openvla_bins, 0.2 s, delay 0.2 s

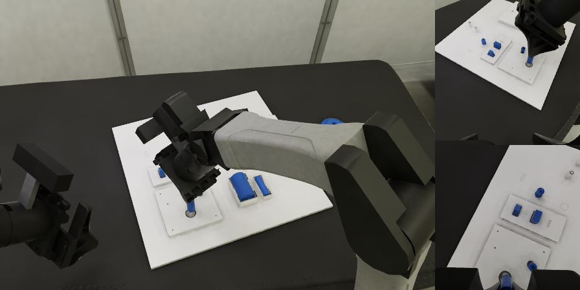R -53 99 772, -34 31 89, 72 -51 46, 13. L -230 143 662, 49 -1 87, 78 45 -43, 73. Camera 711, -1 -66 -75

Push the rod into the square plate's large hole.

128 129 129 128 128 128 0 128 128 128 128 128 128 252
